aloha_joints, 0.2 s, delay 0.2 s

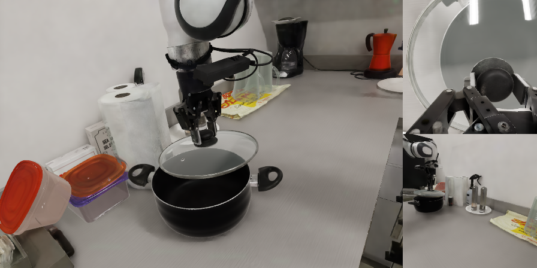R joints 15 28 2 -98 2 121 24, 613 202 187, -11 4 -99, 10 99 3, 46. Camera 262 598 457, 61 -66 -44, -77 -62 -12
[0.264, 0.487, 0.039, -1.714, 0.026, 2.116, 0.414, 0.54]

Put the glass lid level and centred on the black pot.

[0.309, 0.516, 0.038, -1.668, -0.004, 2.099, 0.478, 0.06]
